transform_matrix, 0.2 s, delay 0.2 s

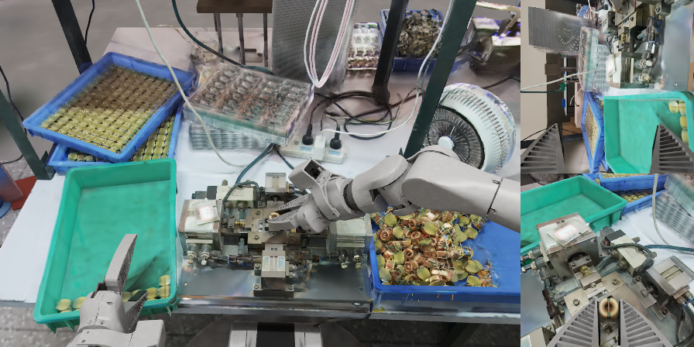R 542 0 129, 33 58 -74, 86 -51 -1, 25. L 361 258 211, 93 0 -36, -36 -3 -93, 119. Camera -39 -3 911, 67 4 -74, 4 -100 -2
right matrix: 0.379 0.863 0.334 0.542 0.638 -0.505 0.581 0.000 0.670 -0.007 -0.742 0.129; gripper: 0.025
left matrix: 0.011 -0.364 0.931 0.361 -1.000 -0.028 0.000 0.258 0.026 -0.931 -0.364 0.211; gripper: 0.119

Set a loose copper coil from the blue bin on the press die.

right matrix: 0.378 0.863 0.334 0.543 0.639 -0.505 0.581 0.000 0.670 -0.006 -0.742 0.129; gripper: 0.052
